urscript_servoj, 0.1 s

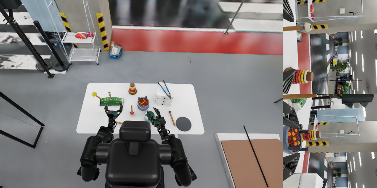R joints 19 -20 13 -107 -15 -12 7, 460 -125 149, 91 41 0, 41 -91 -4, 55. L joints 14 14 -11 -115 8 5 16, 520 202 180, 100 0 -4, 0 -100 -3, 96. Camera -169 -22 1339, 55 -1 -83, 1 -100 2
servoj([0.3373, -0.3562, 0.2213, -1.8727, -0.2587, -0.2079, 0.1183]) # right
rq_move(108) # right
servoj([0.2510, 0.2513, -0.1993, -2.0099, 0.1397, 0.0897, 0.2847]) # left
rq_move(0) # left

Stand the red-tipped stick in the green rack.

servoj([0.3084, -0.3825, 0.2770, -1.8533, -0.2641, -0.2191, 0.1319]) # right
rq_move(122) # right
